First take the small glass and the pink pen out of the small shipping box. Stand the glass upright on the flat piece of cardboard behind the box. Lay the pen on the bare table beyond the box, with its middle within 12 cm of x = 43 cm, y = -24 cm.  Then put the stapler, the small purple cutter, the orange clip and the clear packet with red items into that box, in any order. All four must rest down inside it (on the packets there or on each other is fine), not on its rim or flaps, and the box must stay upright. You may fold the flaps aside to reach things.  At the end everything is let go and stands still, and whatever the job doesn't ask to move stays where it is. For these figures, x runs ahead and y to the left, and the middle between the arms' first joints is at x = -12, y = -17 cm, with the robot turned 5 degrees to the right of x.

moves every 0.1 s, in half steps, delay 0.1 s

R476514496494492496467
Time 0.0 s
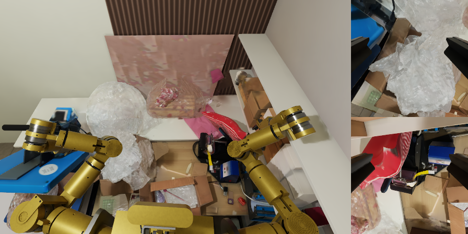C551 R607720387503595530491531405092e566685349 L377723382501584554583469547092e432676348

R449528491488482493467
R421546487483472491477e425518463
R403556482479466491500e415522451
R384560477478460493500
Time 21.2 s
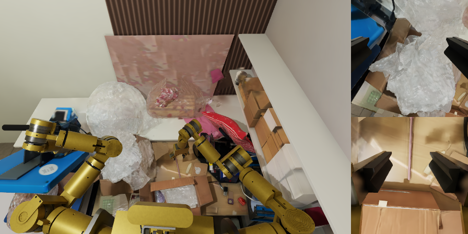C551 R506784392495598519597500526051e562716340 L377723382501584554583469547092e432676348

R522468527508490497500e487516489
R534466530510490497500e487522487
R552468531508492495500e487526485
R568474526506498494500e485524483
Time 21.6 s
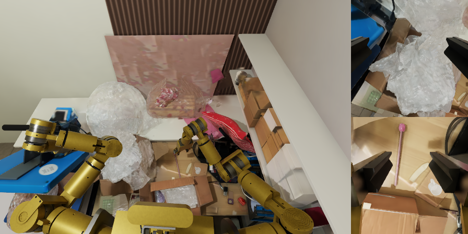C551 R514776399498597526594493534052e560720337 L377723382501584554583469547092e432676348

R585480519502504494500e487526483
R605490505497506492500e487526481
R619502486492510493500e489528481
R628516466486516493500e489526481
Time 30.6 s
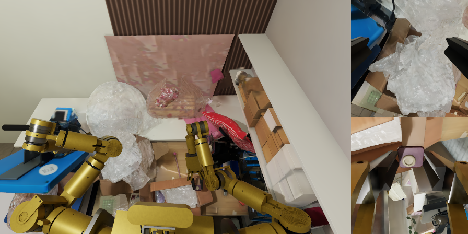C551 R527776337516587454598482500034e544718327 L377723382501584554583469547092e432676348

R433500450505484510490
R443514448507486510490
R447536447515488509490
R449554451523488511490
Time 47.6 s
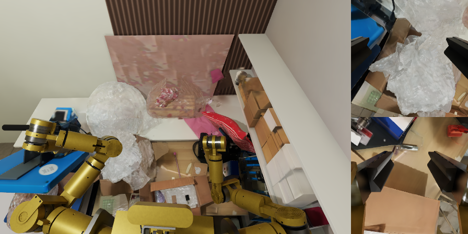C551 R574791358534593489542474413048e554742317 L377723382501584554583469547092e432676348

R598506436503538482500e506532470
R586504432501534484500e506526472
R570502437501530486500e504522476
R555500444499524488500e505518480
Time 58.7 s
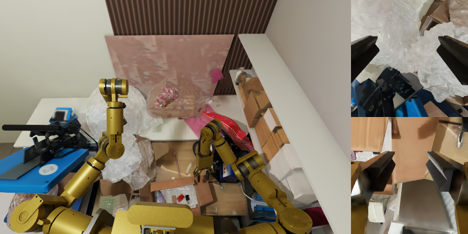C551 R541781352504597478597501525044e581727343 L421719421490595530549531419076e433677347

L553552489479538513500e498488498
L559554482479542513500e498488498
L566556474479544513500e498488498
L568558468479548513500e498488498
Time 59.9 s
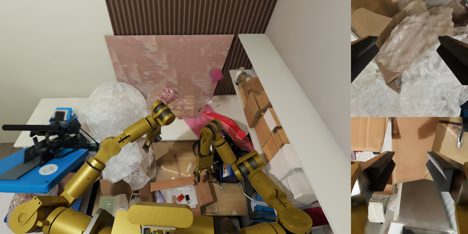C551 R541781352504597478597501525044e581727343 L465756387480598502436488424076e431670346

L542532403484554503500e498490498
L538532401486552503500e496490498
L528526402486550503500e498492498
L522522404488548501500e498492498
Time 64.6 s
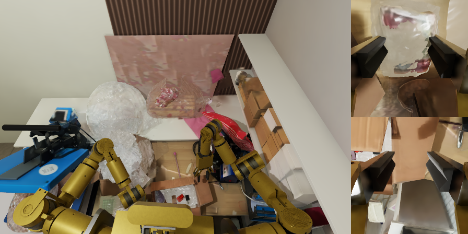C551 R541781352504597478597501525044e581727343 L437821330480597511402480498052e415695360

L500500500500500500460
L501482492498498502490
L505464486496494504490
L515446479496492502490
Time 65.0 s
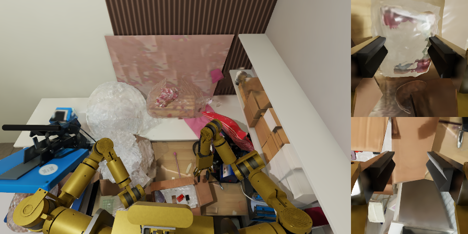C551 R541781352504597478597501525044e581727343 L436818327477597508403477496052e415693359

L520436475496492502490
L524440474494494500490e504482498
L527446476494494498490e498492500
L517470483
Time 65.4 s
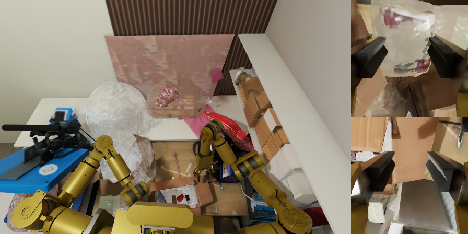C551 R541781352504597478597501525044e581727343 L441805321476597503403476491052e417687359

L506492496
hold
hold
L521474487498498498490
L542448473496496498490
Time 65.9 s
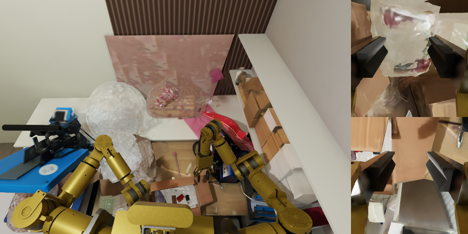C551 R541781352504597478597501525044e581727343 L443802320476597501403476490052e418685358

L569432478494496496490
L587422486494496494490e529470480
L601440485488500493490
L611460479479504491490
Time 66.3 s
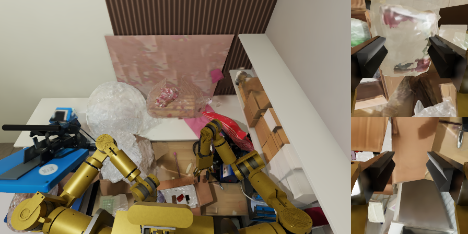C551 R541781352504597478597501525044e581727343 L460788316480598495403479491052e423682354

L602486491479502491490
L588508504482500493490
L560530532494494496490
L542544553506488496490
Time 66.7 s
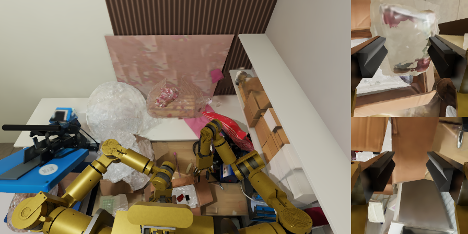C551 R541781352504597478597501525044e581727343 L478788319485597484402483492052e428686351

L524564555514490495490
L511580547520492495490
L502576526516496497490
L499568512514500497490
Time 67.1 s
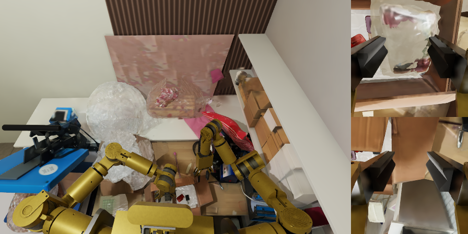C551 R541781352504597478597501525044e581727343 L483803329489599495402489485052e430691350

L498552502510502497490
L498536498506502498490
L500518498
L498504498e498512500
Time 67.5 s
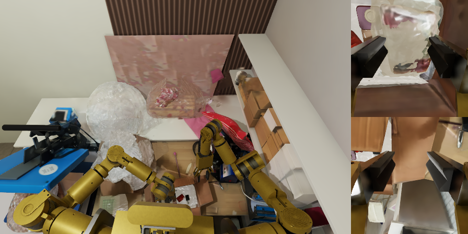C551 R541781352504597478597501525044e581727343 L483811330491600501402492485052e430695349

L500500500500500500519e498510500
L500500496500500500519
L500500500500500500516
hold
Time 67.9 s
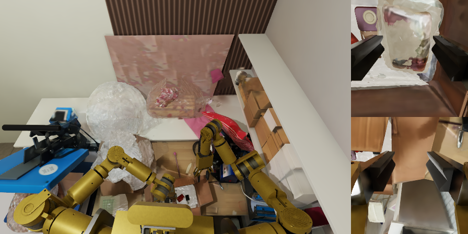C551 R541781352504597478597501525044e581727343 L483811329492600501402492485068e430696349

hold
hold
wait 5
L502478496
L505454492
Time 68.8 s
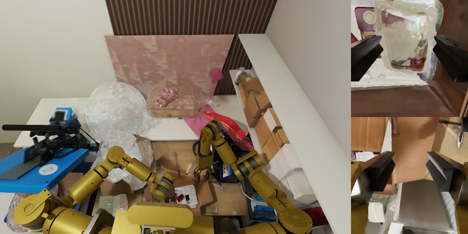C551 R541781352504597478597501525044e581727343 L483808329491600501402492484068e430693350

L507426488496500498500
L505408480492500499500
L503406478492500499500
L499410480492500497500
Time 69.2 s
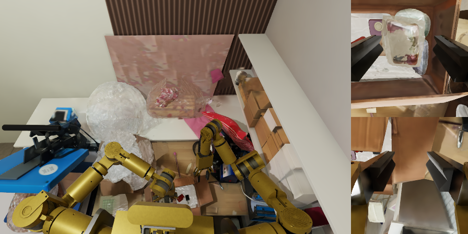C551 R541781352504597478597501525044e581727343 L483792324491600495402491485068e429687350

L497424482494500496500
L497434486496500498500
L497448488
L499460492498500498500
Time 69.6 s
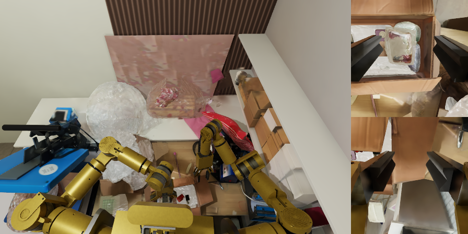C551 R541781352504597478597501525044e581727343 L482778320493599491401491485068e426679352

L500480496
L500494502
hold
hold
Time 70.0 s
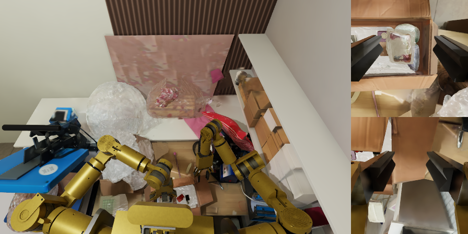C551 R541781352504597478597501525044e581727343 L482776320493599491401492485068e426677352

hold
hold
hold
hold
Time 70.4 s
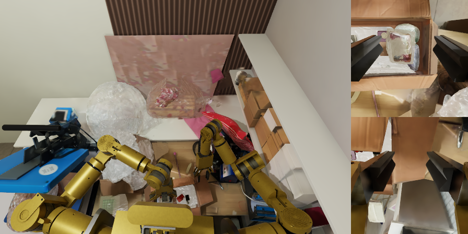C551 R541781352504597478597501525044e581727343 L482776320493599491401492485068e426677352

hold
hold
hold
hold
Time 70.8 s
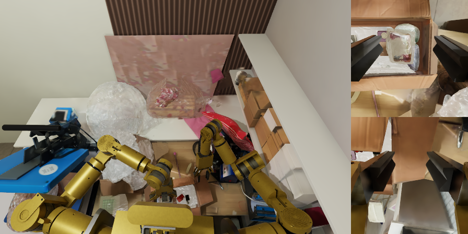C551 R541781352504597478597501525044e581727343 L482776320493599491401492485068e426677352

hold
hold
hold
hold
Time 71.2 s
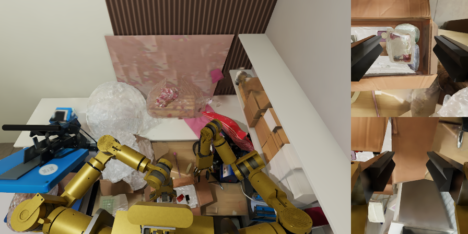C551 R541781352504597478597501525044e581727343 L482776320493599491401492485068e426677352

done
